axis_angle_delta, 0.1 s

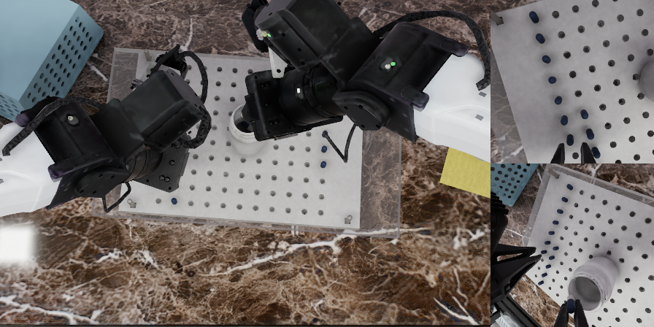R 268 -5 139, 13 52 -84, 34 -82 -46, 5. L 250 106 71, 34 -15 -93, -33 -94 4, 14. Camera 0 -4 875, 27 1 -96, 0 -100 -1

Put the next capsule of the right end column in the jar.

right position: 0.1 0.0 0.5; rotation: 0.72 -0.70 -0.03 1.1; gripper: 0.1
left position: 0.0 0.0 0.0; gripper: 1.4
